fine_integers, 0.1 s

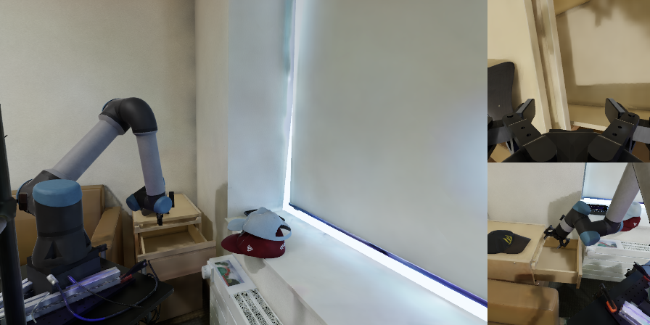R 563 167 41, 41 35 -84, -60 -59 -54, 85. Camera -388 -829 530, 88 45 -13, 45 -89 2
56342,16740,4086,-24036,10176,-3336,8466

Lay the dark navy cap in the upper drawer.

60420,22879,6037,-22155,10129,-4167,8495
